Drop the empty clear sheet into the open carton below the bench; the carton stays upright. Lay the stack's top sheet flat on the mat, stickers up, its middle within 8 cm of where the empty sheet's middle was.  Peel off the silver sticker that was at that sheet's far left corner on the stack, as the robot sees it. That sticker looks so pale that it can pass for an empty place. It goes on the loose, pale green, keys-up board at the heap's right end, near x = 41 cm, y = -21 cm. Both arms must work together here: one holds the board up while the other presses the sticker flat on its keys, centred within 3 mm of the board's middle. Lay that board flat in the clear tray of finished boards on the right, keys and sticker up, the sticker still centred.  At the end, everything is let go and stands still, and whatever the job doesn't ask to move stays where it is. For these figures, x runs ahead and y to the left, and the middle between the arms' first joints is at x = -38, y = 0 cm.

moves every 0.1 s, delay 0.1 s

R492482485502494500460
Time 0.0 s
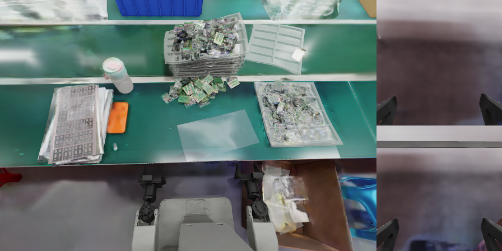C569 R582705274500532595600499500089e575685113 L459712271499538593600497502089e468686112

R482466470504488501460 L500502500
R484455465505484498460 L500502500
R491457470505483494474
R501460485506482490490
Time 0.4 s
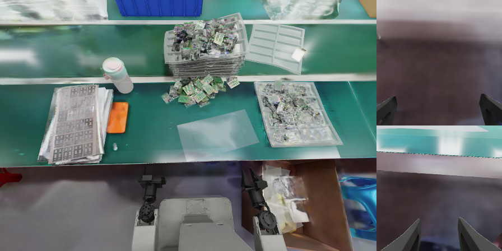C569 R578694266488527595599500513040e581678106 L459712271499538593600497502089e468686112

R505463494506483489500
R510466502506484488500e535501509
R510467505506483487500e528506515
R512470510507486487500
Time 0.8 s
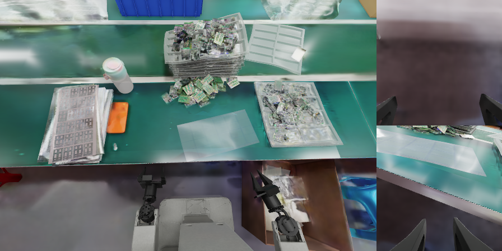C569 R581677263467523592591482537029e600673105 L459712271499538593600497502089e468686112

R509471513507486486500
R504476515506486485500e534513529
R502481516506487484500e527515532
R499484520507489484500
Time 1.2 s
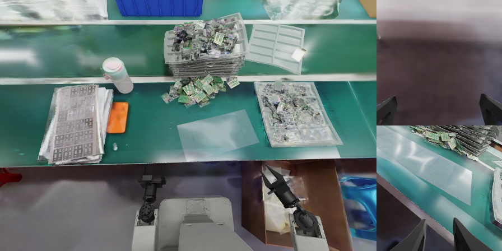C569 R585666268455522586577461550029e613676114 L459712271499538593600497502089e468686112

R498489521506490483500
R495494523505490481500e537507538
R491496524505491481500e533507540
R488498525506492482500
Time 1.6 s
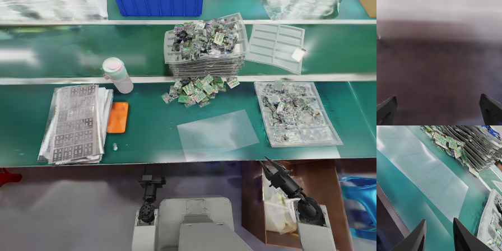C569 R584663276450527582558440555029e625679128 L459712271499538593600497502089e468686112

R487500525505492481500
R488501526505492480500
R489499527505493480500
R488500527505493481500
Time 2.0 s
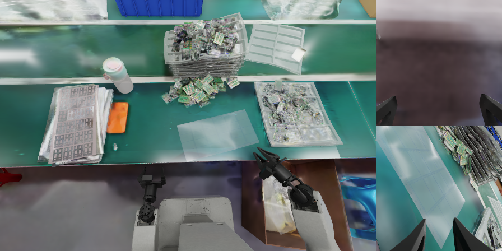C569 R578663286449533579534424554029e638679144 L459712271499538593600497502089e468686112

R488500526505493481500
R488501526505493480500
R488501525505493480500
R487501522505492482500
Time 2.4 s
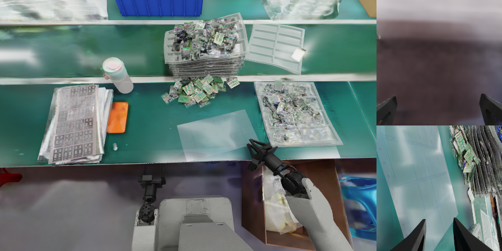C569 R572664295451541577508414551029e650674162 L459712271499538593600497502089e468686112

R489501519504493484500
R491501515503495487500
R492501511502495491500
R493501507501496493500
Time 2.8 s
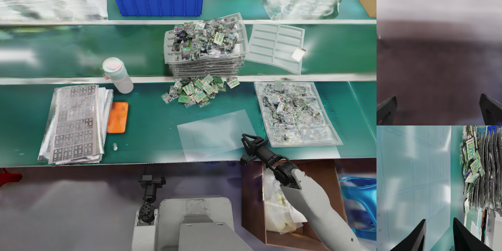C569 R567666301452546575487412546029e656670176 L459712271499538593600497502089e468686112

R494503505501497494500
R495502504501497495500
R495503504500497495500
R496503504500497495500
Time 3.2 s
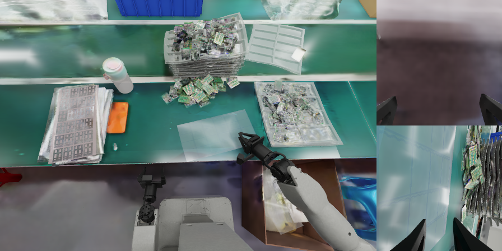C569 R564666303452549573479413544029e657669182 L459712271499538593600497502089e468686112

R495502504501497495500
R498502503500499496500
R499502501
hold
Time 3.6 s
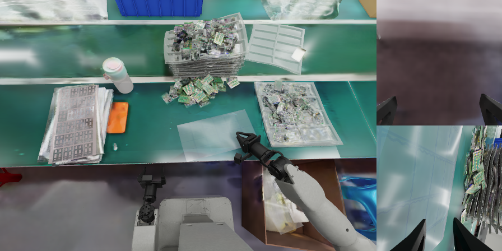C569 R562667304452551572473414543029e657669185 L459712271499538593600497502089e468686112

hold
R501502499
R501502500
R501502500
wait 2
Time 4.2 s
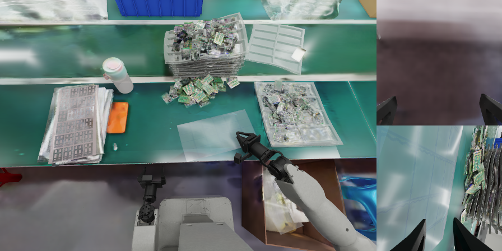C569 R562667304453551572472414543029e657669186 L459712271499538593600497502089e468686112

hold
R501504500
R500506500
R500507500
R499508499
R500508499
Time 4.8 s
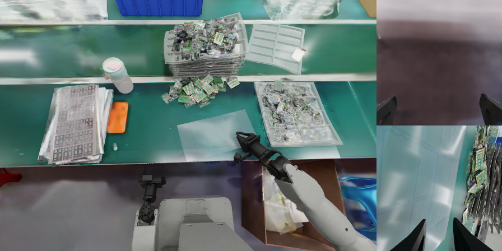C569 R562669304454551572472414543029e657669185 L459712271499538593600497502089e468686112

R499508499
R499508499
R499508499
R499507499
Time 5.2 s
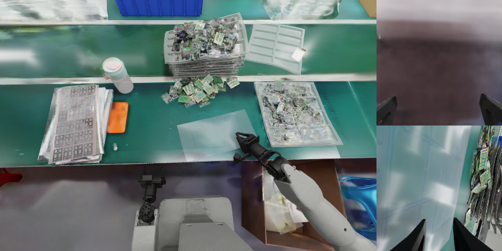C569 R563672304454552572472414543029e657669184 L459712271499538593600497502089e468686112

R498508499
R498508499
R498508499
R498508499
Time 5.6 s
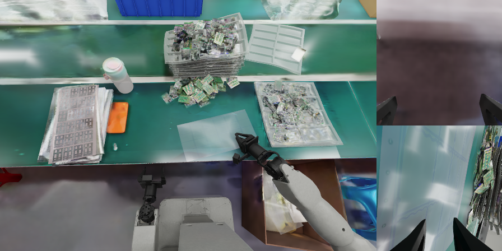C569 R563674304454551572472414543029e656669183 L459712271499538593600497502089e468686112

R498509498
R499511498
R499513497
R500500500500500500500
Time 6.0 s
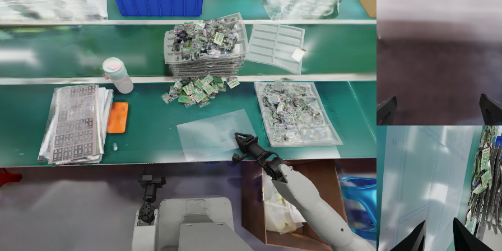C569 R562674305453549574473413541029e656670183 L459712271499538593600497502089e468686112

R500500500
hold
R499502499
R499505499
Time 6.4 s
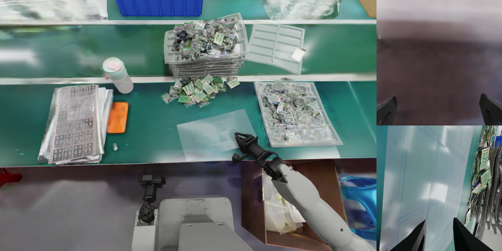C569 R563674305454549574473413541029e656670182 L459712271499538593600497502089e468686112

R499507499
R500506488
R500505478
R499507469
R497507468
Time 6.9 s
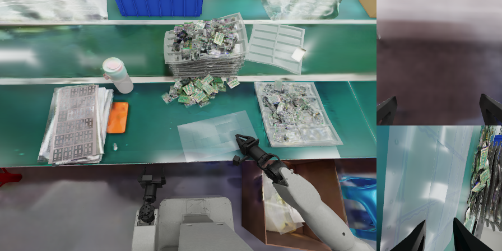C569 R563674301454548575473412540029e657669179 L459712271499538593600497502089e468686112

R498507470
R498506471
R499506473
R499507473
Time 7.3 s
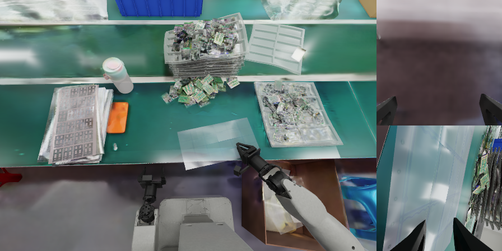C569 R563674291454548575473412540029e660664170 L459712271499538593600497502089e468686112

R499506475
R499506476
R498506479
R498506482
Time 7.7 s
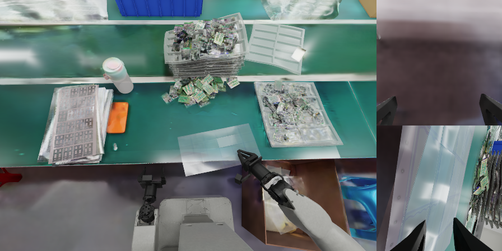C569 R563674283454548575473412539029e662660164 L459712271499538593600497502089e468686112

R499495488
R499484493
R498487497
R497491499e504495503
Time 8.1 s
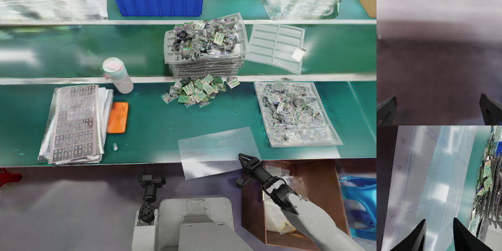C569 R564673280454551573472414543029e663658161 L459712271499538593600497502089e468686112

R498497500e503496501
R499498500
R499498500
R499498500
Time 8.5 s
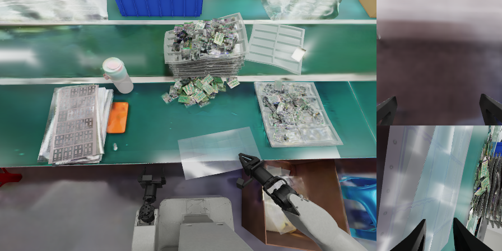C569 R563672280454551573472414542029e664657162 L459712271499538593600497502089e468686112

hold
hold
hold
R504499485503498502500
R508499471505497503500
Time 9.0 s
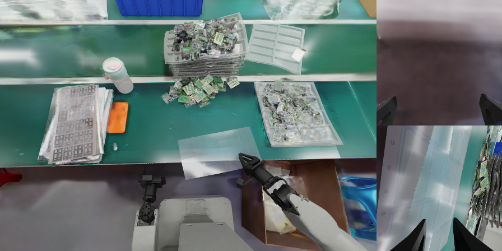C569 R563671280454549574472413541029e664656161 L459712271499538593600497502089e468686112

R507503465503497503500e488488439
R509508455503496504500e476490419
R512508448505495506500e461491401
R512507453505496505500e455497406
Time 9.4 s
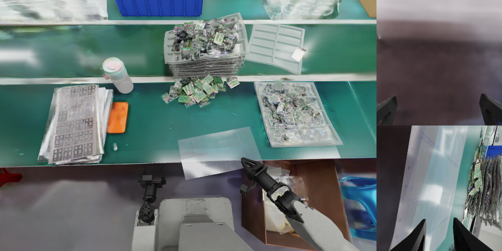C569 R565670274450545574474411536029e662654150 L459712271499538593600497502089e468686112

R511521460503497504500e451504416
R509531468502498503500e451510429
R507530478e455514446
R503522496e466522476
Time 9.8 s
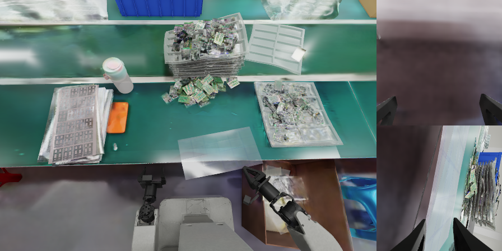C569 R566674265446539574475408531029e652657133 L459712271499538593600497502089e468686112

R499512510e480526501
R497500518
R499496513
R499499509
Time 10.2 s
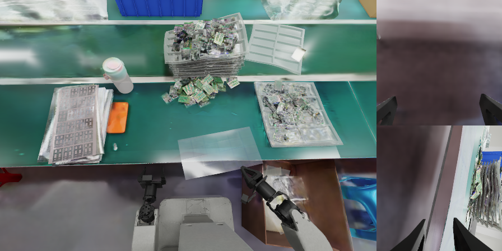C569 R566678267446539574477408531029e644664129 L459712271499538593600497502089e468686112

R498502508e490515506
R499501510e488518507
R499498510
R498500508
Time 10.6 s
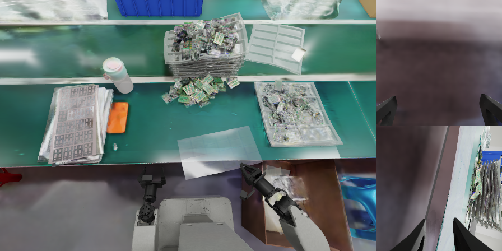C569 R565678270446539574477408532029e642669132 L459712271499538593600497502089e468686112

R498502508
R499501508
R500501505e495507504
R501501502e495505500
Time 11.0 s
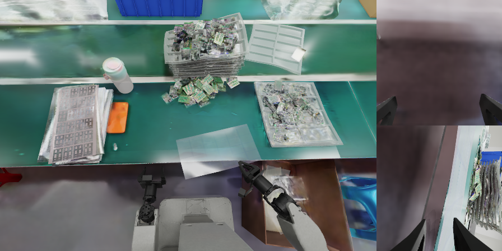C569 R564678272445539574477408531029e641671135 L459712271499538593600497502089e468686112

hold
hold
hold
hold
hold
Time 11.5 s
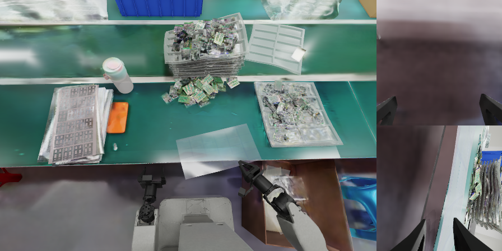C569 R564678273446539574477408531029e641672135 L459712271499538593600497502089e468686112

hold
hold
hold
R500499500500500500470
R500500500500500500470
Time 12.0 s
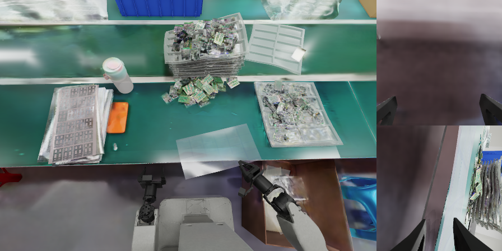C569 R564678273446539574476408532022e641672135 L459712271499538593600497502089e468686112

R500500500500500500484
R501501500499500500491
R501501500499500500491
R500502499499500499491
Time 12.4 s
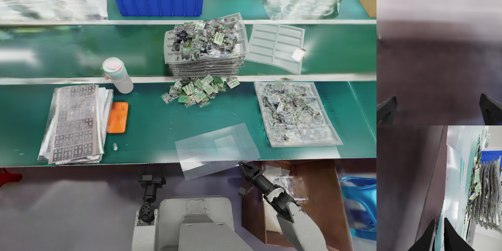C569 R564678273445539574477408531009e641672135 L459712271499538593600497502089e468686112

hold
hold
hold
hold
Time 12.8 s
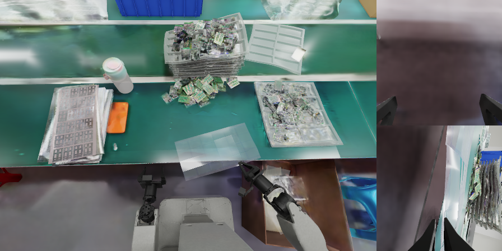C569 R564677273446539574477408531009e641672135 L459712271499538593600497502089e467686112

R509479502502502502491 L494484491502501508460
R518456505504503503491 L489469481504503515460
R525442506506505505492 L487460474505504518460
R521439502507505506492 L486463473504504519466
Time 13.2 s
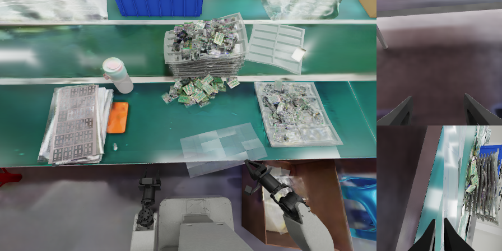C569 R570669275448538576478407531009e641672135 L457704267497534594600510500046e464682108

R529449498503510508491e482510491 L484463476503504519482
R535457496499514509492e474516489 L483462479503505519494
R536470493498515510492 L481466485501505517500
R535480492498514509491 L482471489499504515500e483482489
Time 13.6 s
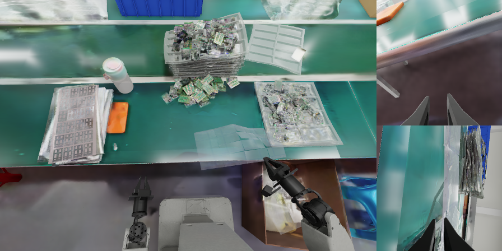C569 R583651274457534583491406534009e636674132 L450689258493529596593536496019e453671098

R527489492497511507492 L485477493499503512500e494489493
R527499489497510505492e467513485 L484478496499502511500
R528503486498510505492e458516483 L483481497497503510500
R533506483497511506492e453515480 L481480498497503512500e492498501
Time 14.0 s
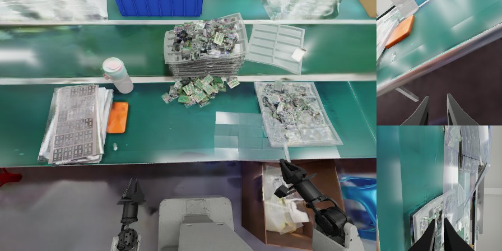C569 R596649271467537587503408540009e628677127 L443679256492529595585551491019e448667095

R525503488499509505492 L489485500498503508500e507504502
R520506489499507504492 L487486500498501507500
R523510487498506503492e468508490 L483483501497502508500
R530514484497508503492e461511491 L477477502497502512500e493508508
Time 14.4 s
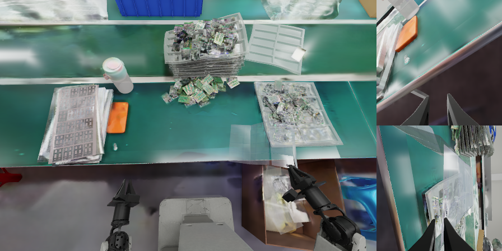C569 R606652266475540588512411543009e615681121 L437674255492533594578561486019e446667096

R522510489499507504492 L488484502498503508500e509513508
R521507490500506504492 L487484502499501507500
R524508488499506502492e474508499 L483483501498502509500
R530514485497508503492e467511501 L478478502497502512500e490511513
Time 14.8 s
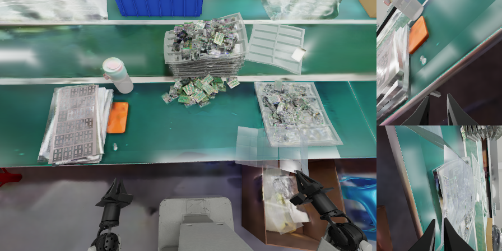C569 R616658260481543588518413547009e604683118 L430667256490535593569570481019e445670099

R521509490499507504492 L488485502497503508500e507518514
R520507491500506503492 L486482503500501507500
R525508488499507502492e481507504 L483480502499502509500
R529512485498508503492e476509506 L479479502497503512500e485511517
